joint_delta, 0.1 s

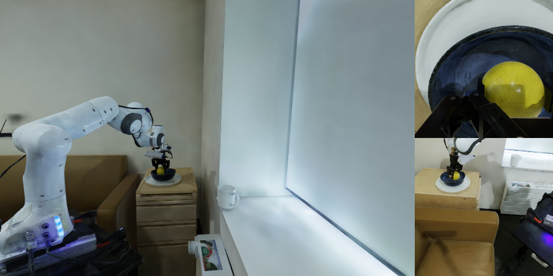R joints 4 65 25 -65 -28 133 15, 747 287 273, 13 8 -99, -27 96 5, 63. Camera -205 -846 709, 79 60 -13, 60 -80 1

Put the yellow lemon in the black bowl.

R526547483566487511505461
